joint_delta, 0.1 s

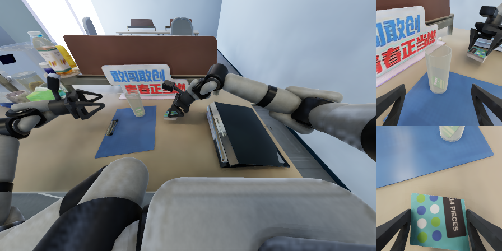R joints -56 25 -52 -112 45 55 -26, 464 140 67, 8 69 -72, 99 -13 -1, 65. L joints 30 68 62 -101 66 18 -83, 443 430 136, 57 -81 -13, -82 -58 0, 83. Torso joints 409. Base. Camera 64 62 383, 69 0 -72, 0 -100 0

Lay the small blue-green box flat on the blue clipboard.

R499483487500486497494495 L500500500500500500500501 B500500500
